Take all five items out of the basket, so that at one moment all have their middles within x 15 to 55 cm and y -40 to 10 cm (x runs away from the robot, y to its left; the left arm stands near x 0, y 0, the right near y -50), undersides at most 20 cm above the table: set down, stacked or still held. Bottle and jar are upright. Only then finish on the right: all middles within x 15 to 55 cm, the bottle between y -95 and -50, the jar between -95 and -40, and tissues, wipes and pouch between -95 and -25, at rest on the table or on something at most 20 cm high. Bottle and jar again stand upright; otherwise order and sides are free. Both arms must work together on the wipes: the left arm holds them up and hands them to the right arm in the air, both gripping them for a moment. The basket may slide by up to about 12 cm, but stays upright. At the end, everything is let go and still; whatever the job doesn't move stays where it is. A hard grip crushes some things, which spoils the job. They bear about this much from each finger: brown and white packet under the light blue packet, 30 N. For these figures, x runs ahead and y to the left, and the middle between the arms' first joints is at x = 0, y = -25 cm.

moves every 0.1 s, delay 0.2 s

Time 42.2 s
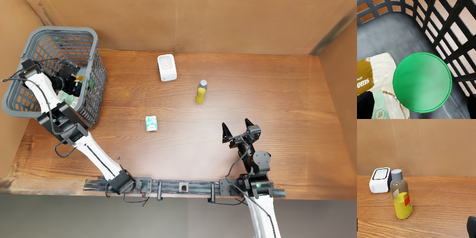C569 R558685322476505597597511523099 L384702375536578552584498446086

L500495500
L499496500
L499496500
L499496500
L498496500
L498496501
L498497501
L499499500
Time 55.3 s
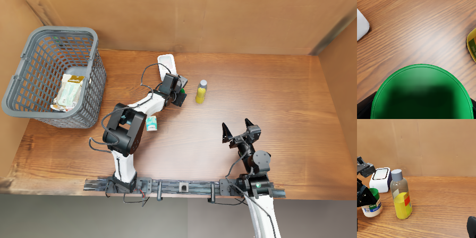C569 R558685322476505597597511523099 L500720372532578553584503446067

L504501500499502498522
L504501501499502498522
L504499501500501498513
L504492503502501497500
L504491503502501497500
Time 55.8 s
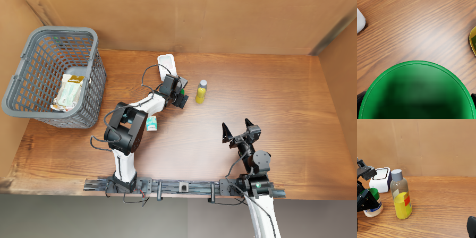C569 R558685322476505597597511523099 L500723372531579552584502446088

L504491503502501498500
L502491503
L502492503
L501492503
L501492503
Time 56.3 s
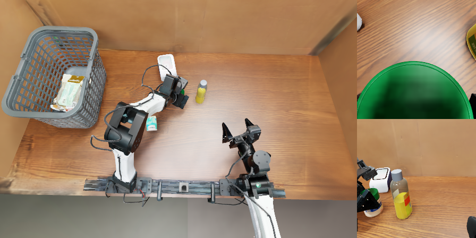C569 R558685322476505597597511523099 L501723372533579551584501445088

L501492503
L501492503
L501493503
L501493503
L501494503
L500495503
L500497502
L500497502
L500498502
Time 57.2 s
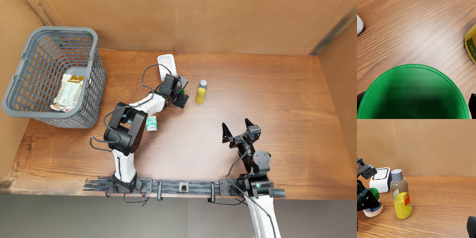C569 R558685322476505597597511523099 L501722372533579552584501445088

L500499502
hold
hold
hold
L497491496
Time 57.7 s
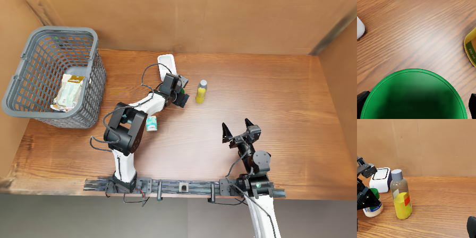C569 R558685322476505597597511523099 L501721373534578553584501445088

L495480493
L488464483500499500500
L482454476
L475454467500497500500
L467465461498496501500
L462477456496495501500
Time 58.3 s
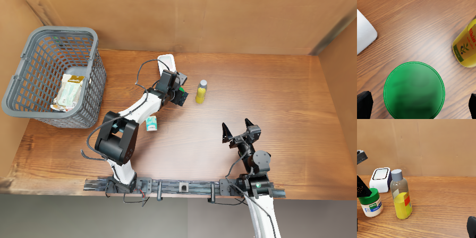C569 R558685322476505597597511523099 L499709369534577554584501445088

L460482456495494502500
L460482457495494502500
L460481458496494502500
L458482460497494502500
L457484462497495502500
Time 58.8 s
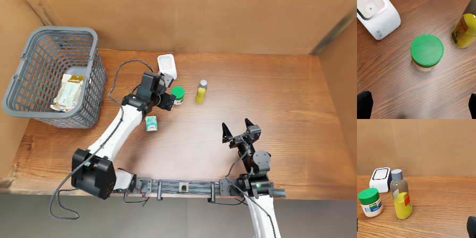C569 R558685322476505597597511523099 L485688354531575558587502451088

L456485464497495502500
L456485467497496502500
L456481471499496503500
L456474476501497503500
L460475483503498503500
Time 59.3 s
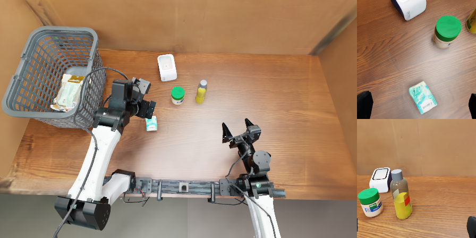C569 R558685322476505597597511523099 L463674338522576561593503463088

L464479488503499502500
L469485489501500502500
L469487491500500502500
L468486494501500502500
L468486496502500502500
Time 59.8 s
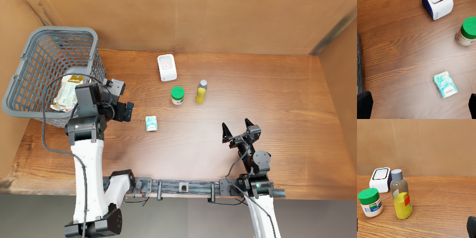C569 R558685322476505597597511523099 L444662331513573567596507473088

L467490498501500502500
L466493500500500501500
L465493501500500501500
L464494504501500500500
L463496505501500500500
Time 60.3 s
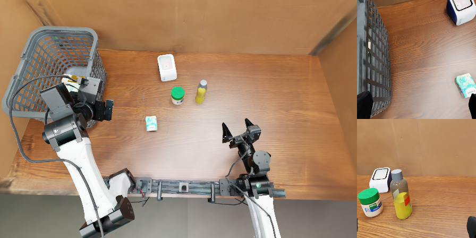C569 R558685322476505597597511523099 L428653329504569573598513482088

L463497506501500500500
L462500508500500500500
L461501510500499500500
L461503511500499499500
L459506513500499499500
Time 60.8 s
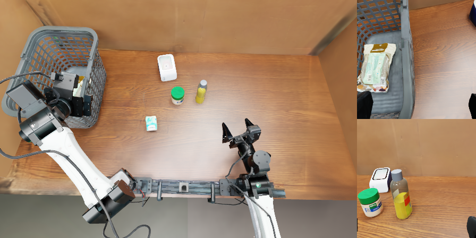C569 R558685322476505597597511523099 L411648331497565576598517489088

L458508515499498499500
L458511516499498499500
L459517518497498499500
L459521519496499498500
L460525520494499498500
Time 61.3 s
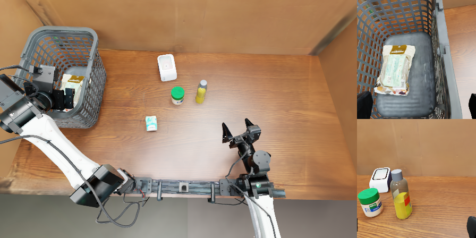C569 R558685322476505597597511523099 L397647336492564576598519494088

L461530520493498498500
L463535520492498498500
L465537520490498498500
L468541521489499497500
L470544521488499497500
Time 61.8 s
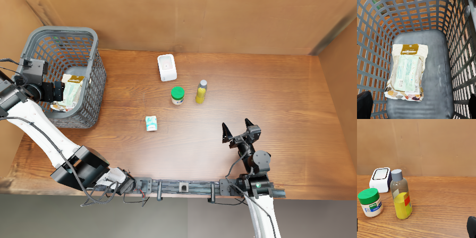C569 R558685322476505597597511523099 L382654345490568573598519496088

L475547521488500496500
L478549521487501496500
L481552520486501495500
L482552519486501496500
L484554519486501496500
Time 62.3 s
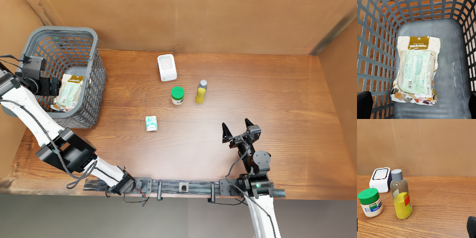C569 R558685322476505597597511523099 L371665354491575565598517495088

L485555519486501496500
L486556518485502495500
L488557517485502495500
L489556516487502496500
L492551513488502496500
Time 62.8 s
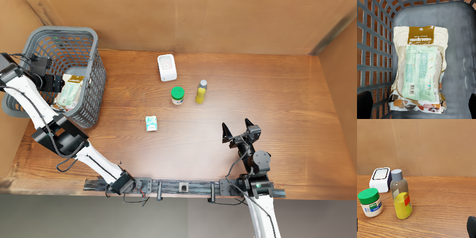C569 R558685322476505597597511523099 L365680363494584554599513491088

L495546510489502496500
L496536505492501497500
L498534503493501497500
L499533503493501497500
L500535504493501496500
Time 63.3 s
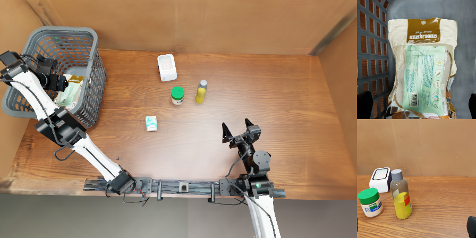C569 R558685322476505597597511523099 L362691369496588547599511489088

L502537503493501496500
L502535501493501496500
L502533501493501496500
L501535501493501496500
L501536502493501495500
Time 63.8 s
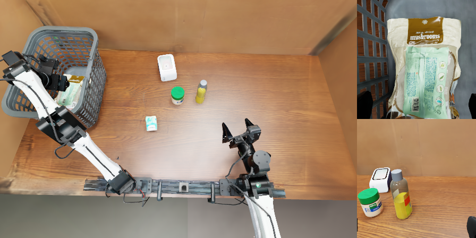C569 R558685322476505597597511523099 L362694370495589545599511489088

L502532500494501496500
L502528499494501496500
L503526498494501496500
L503526499495501496500
L504526498495501496500
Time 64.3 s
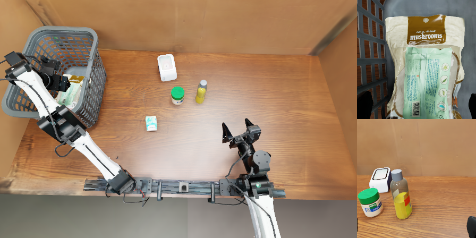C569 R558685322476505597597511523099 L361697371496590544599510488088

L504526498494501496500
L504525498495501496500
L503520498496501497500
L502508498
L501501498
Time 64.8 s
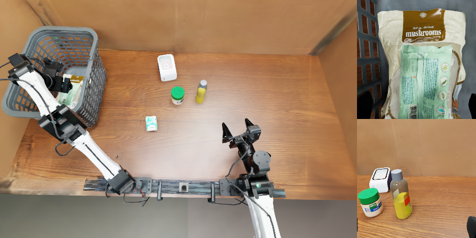C569 R558685322476505597597511523099 L362702371499591541599507487088

hold
hold
L499496500
L499496501
L499496501
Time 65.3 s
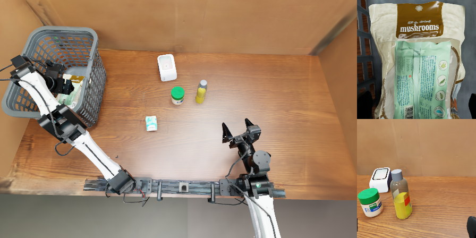C569 R558685322476505597597511523099 L362704371500592539599506487088

L499496501
L499496500
L499496500
L499496500
L499496500
L499497500
L500497500
L500497500
L500497500
L500496500
L500496500
L500508502
L499518504
L501519502
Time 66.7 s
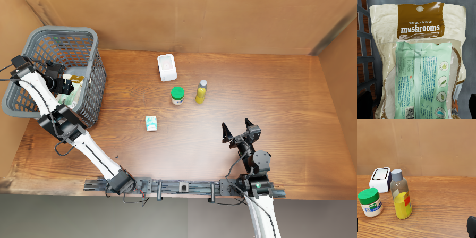C569 R558685322476505597597511523099 L362704371500592539599506487088

L502520502
L502517503
L502517504
L503517502
L503514503
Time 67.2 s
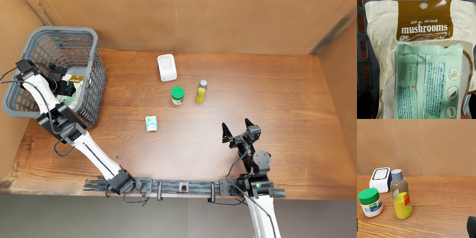C569 R558685322476505597597511523099 L361711372499591541599507487088

L503514502
L503514502
L503515502
L502516502
L502515502
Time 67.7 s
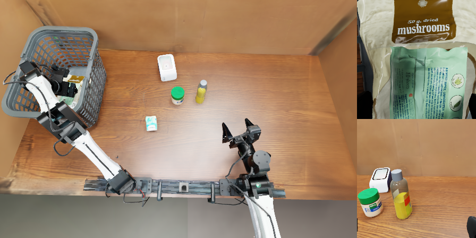C569 R558685322476505597597511523099 L361714373499591541599508486088

L502514501
L503514500498499498500
L504514500497499498495
L503513500497499498495
L503513500498499498490
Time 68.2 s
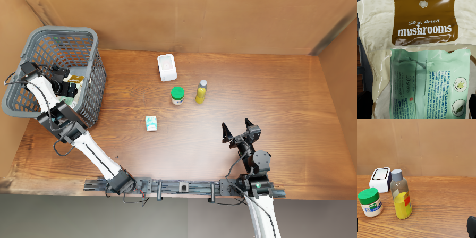C569 R558685322476505597597511523099 L361715374498591541599508486087

L502512500498499498490
L502512499498499498490
L501511499498499498490
L501510499498499498490
L500509499499500499490
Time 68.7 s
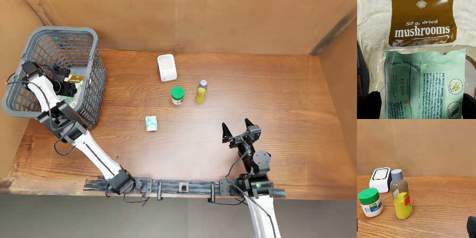C569 R558685322476505597597511523098 L362716374498591541599508486071

L500508498499500499490
L501508498499500499490
L501507498499500499495
L501507498499500499495
L501506498499500499495
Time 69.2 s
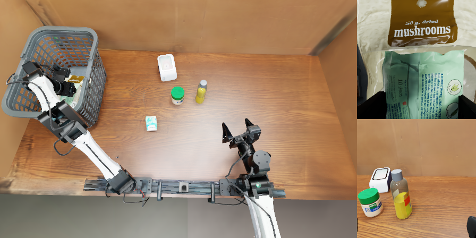C569 R558685322476505597597511523098 L362716374498591541599508487062

L501506498499500499505
L501506498
L501506498
L501506498
L501506498
L501506498
L501506498
L501495498
L501484497500498498500
L500469497503496499500
L500454497506494499500
L501442499509493500500
L501428498512492500500
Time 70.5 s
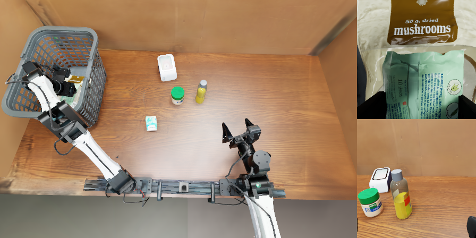C569 R558685322476505597597511523098 L362716373500592539599505488062

L500415498515491501500
L497419501515493503500
L495428503514495505500
L498427502514495505500
L502421498515493503500
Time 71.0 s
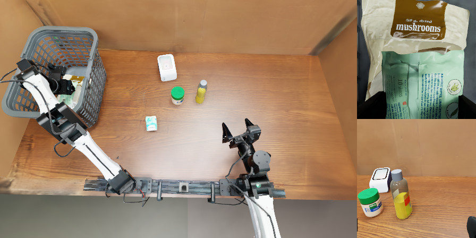C569 R558685322476505597597511523098 L364708371501591541600500498062

L501423498515494503500
L502415497516493503500
L502429497514495503500
L503425497515494503500
R493497501497498502500 L506418495516492502500
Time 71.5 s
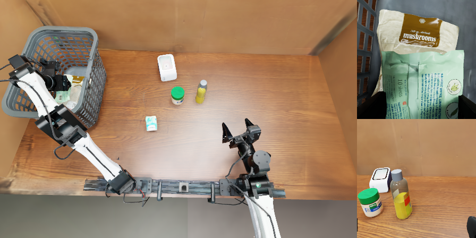C569 R558685322476505597597511523098 L364699371500589545600498504062

R493497501497498502500 L506424495515493503500
R488492502495497504500 L507417494517492502500
R492485502499498504500 L506429495515495503500
R489481503498498505500 L508427493515494501500
R484481504495497507500 L513422491516492500500
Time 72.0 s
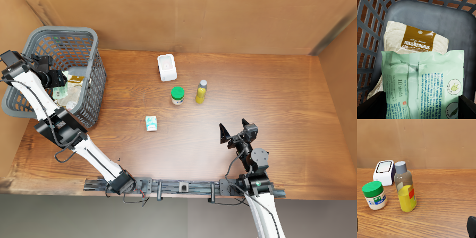C569 R555688323472511596596513526098 L366687370498585552599494513062

R486482503496497506500 L511427492515494501500
R485480504496497508500 L514419490516493501500
R482479505494497509500 L517419488516492499500
R485481504496497507500 L514429490515493500500
R484480505495497508500 L518425488516493499500
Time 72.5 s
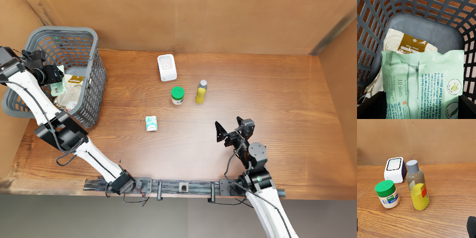C569 R549685324466517592593521530098 L368676368498582558597487522062

R481480505493496509500 L524422486517492497500
R483481504495496508500 L521431487515494498500
R482482504494496508500 L524431485515493497500
R474481504490493510500 L530435484514493494500
R464476506486490513500 L536435481515492491500
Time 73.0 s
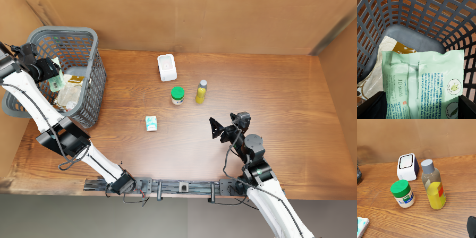C569 R543681326460523589589531532098 L372663366497576565593478530062

R459474506484489515500 L543436480515493489500
R457475505483488516500 L548438481515494487500
R456475504483487516500 L551443482515495486500
R455474503482487517500 L555450482515496484500
R454474502482486517500 L557454483514497483500
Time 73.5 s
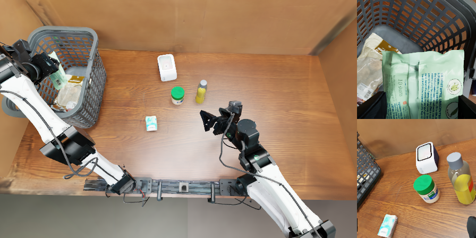C569 R530676330447533578580549533098 L382651361500570571584462538062

R454474501481486517500 L557455483514497483500
R454472501481486517500 L557459483514498483500
R454473500481486516500 L558463483514499482500
R454474499481485516500 L558467482513500480500
R454475499480485516500 L559470482513500480500
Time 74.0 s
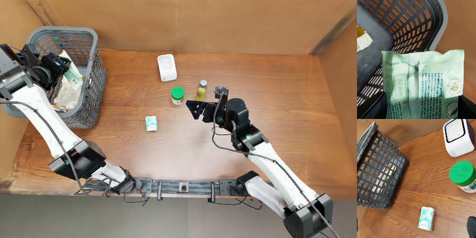C569 R516670335432539562566569529098 L397645357509564576572442539062

R454475499480485516500 L559474482512500479500
R454475498480485516500 L559477482512501478500
R454475497480485515500 L558480482511501477500
R454473498480485515500 L557483482510502476500
R455472498480485515500 L556487483510502475500
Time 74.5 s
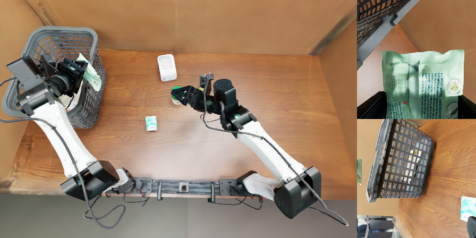C569 R499663339417537542548586519098 L416644353522553582553423535062

R455473498480485516500 L554490483509502474500
R468479495486489512500 L540488484506502480500
R471482494486489510500 L535490485505502481500
R473481496487490509500 L532490488507502483500
R471480498488490509500 L534493486507502483500
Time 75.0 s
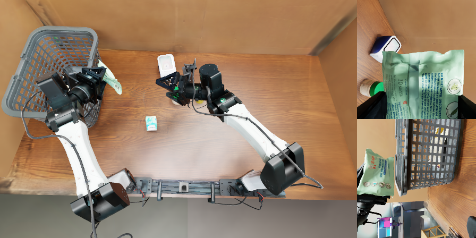C569 R483656342406527520528596503098 L434648350536538585526408530062

R479486496491492506500 L526488486505502487500
R482488495492493506500 L521487487505501489500
R483486496494493506500 L518486489506501491500
R482487497494493505500 L518488489506502492500
R483490496494494504500 L516487489506502493500
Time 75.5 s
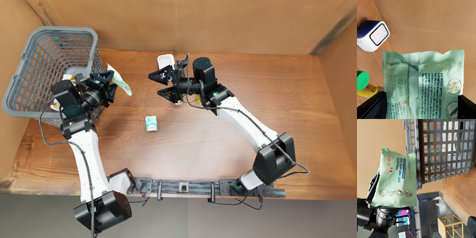C569 R476653343403521511520598493098 L441652349541529586510404528062

R485490496495494504500 L515486489506502494500
R486490496496495504500 L515485489506502495500
R486490497496495504500 L514484489506502496500
R486490497496495504500 L514484490507501496500
R488492496497496503500 L511483490507501498500
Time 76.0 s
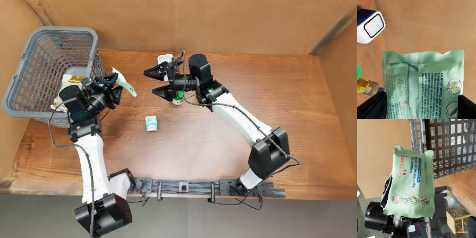C569 R472650344402516505516598487098 L445655349544524587499404527061

R491493496499496502500 L508482490506501499500
R493494496500497502500 L505481491506500501500
R494494496501497502500 L505480491506501502500
R494495496500497502500 L505480491506501503500
R494496496 L505480491507501503500
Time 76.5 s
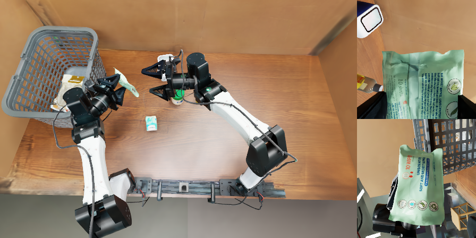C569 R470649344401514503514598484098 L447656349545522587494404527061

R495497497 L505482492506501502500
R497497498 L503488495504501501500
R499498499 L502493498
R499498500 L501496500
L501496500
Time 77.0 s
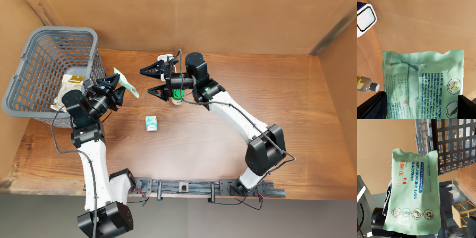C569 R468648343401513501513598484098 L448652346545518587496403523061

L501497500
L500497500
L500497500
L500498500
L500498500
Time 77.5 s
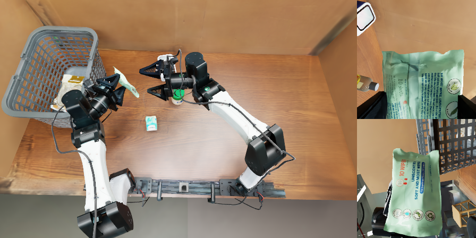C569 R468648343401513500512598485098 L448652346546518587496403522061

L500498500
L500498500
L500498500
L500498500
L500498500
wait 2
R491501495
R481502491500501499500
R483501492
R484501495
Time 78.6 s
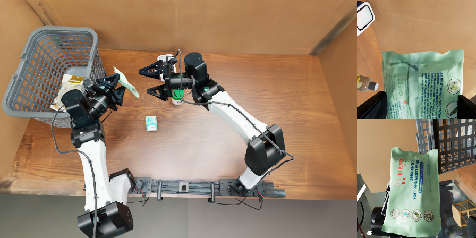C569 R468648343401513500513598485098 L448651346546517587496402522061

R486502500499503499500
R485503499499503499500
R486504499499503498500
R489503500499503499500
R492501501
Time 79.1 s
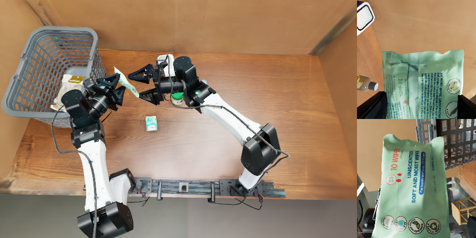C569 R459648338401513498513598485098 L448651346546517587496402522061

R493502501
R492502501
R492502501
R493502501
R496501502
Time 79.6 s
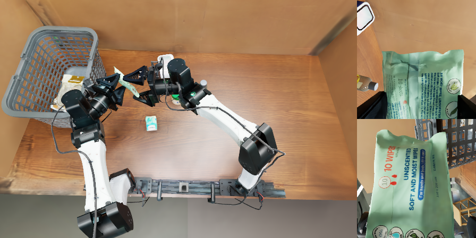C569 R455649337401514498514598484098 L448651346546517587496402522061

R498500503
R499499504500502500495
R500500503500502500495
R500500503500502500490
R500501502500501499490
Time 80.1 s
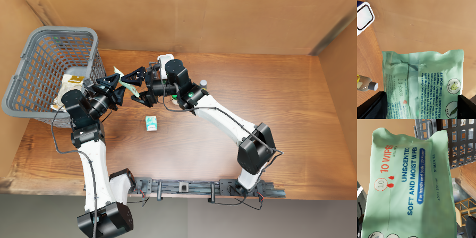C569 R453649336401514499514598484096 L448651346546517587496402522061

R500501501500501499490
R500501501500500500490
R500502500500500499490
R500503500500500499490
R500504500499500499490
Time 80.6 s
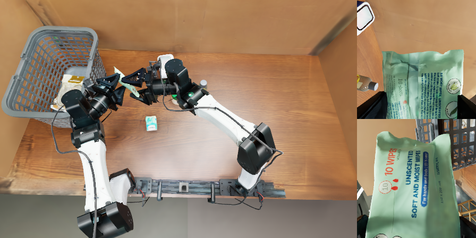C569 R453648337401514500513598484077 L448651346546517587496402522061

R500504500499500499490
R500504500499500499495
R500504500499500499495
R500503500500500499495
R500503500500500499505
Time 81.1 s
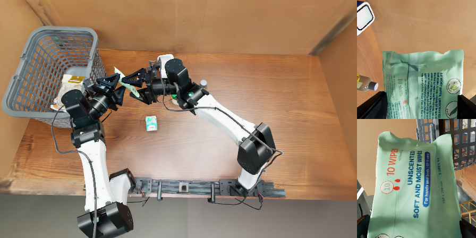C569 R453648337401514500513598484074 L448651346546517587496402522061

R500503500
R500503500
R500503500
R500503500
R500503500
R500503500
R500503500 L499500500500500500538
R500503500 L499500500500500500538
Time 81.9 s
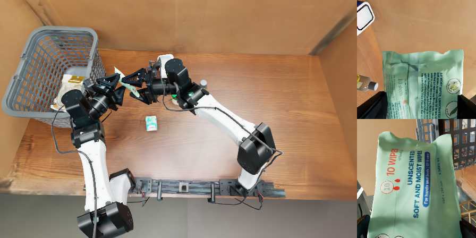C569 R453648337401514500514598484074 L448651346546517587496402522061

L500500500500500500520
R501494499
R502493498
R502494498
R511497503504499500500 L496499490499500503500
R520501508506498498500 L493497480498500505500
